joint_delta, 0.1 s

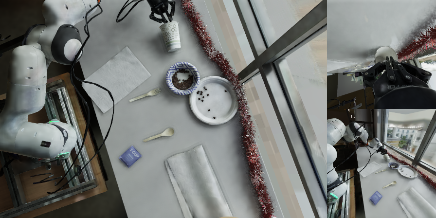R joints 59 68 -32 -59 -19 101 137, 636 314 53, 25 -76 -60, 96 14 22, 10. Camera 439 -155 1255, 3 10 -99, 94 -34 0

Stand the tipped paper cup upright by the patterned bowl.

R512443500425497535501499
